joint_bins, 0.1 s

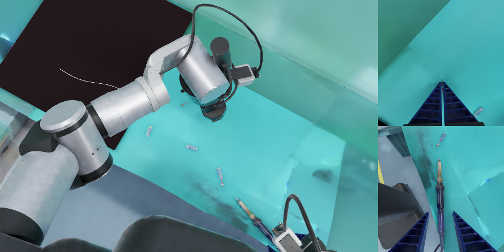R joints -9 -89 63 -134 -19 20 -68, 185 -208 47, 30 49 -82, 86 -51 0, 43. L joints -62 15 -43 -53 50 77 101, 449 27 22, 8 -17 -98, -79 -62 5, 5. Camera 147 -11 1113, 21 7 -98, 31 -95 0

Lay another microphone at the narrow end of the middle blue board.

128 128 128 128 128 128 128 108 128 125 132 126 123 137 91 5
